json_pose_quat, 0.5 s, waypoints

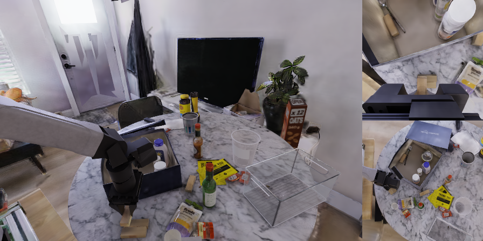R 277 -66 83, 14 23 -96, 61 -79 -10, 22. Camera 131 -427 554, 67 58 -45, 63 -78 -6
{"arm": {"position": [0.277, -0.066, 0.083], "rotation": [0.087, -0.940, -0.314, -0.103], "gripper": 0.022}}

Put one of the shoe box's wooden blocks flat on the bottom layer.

{"arm": {"position": [0.270, -0.069, 0.054], "rotation": [0.094, -0.933, -0.334, -0.093], "gripper": 0.000}}
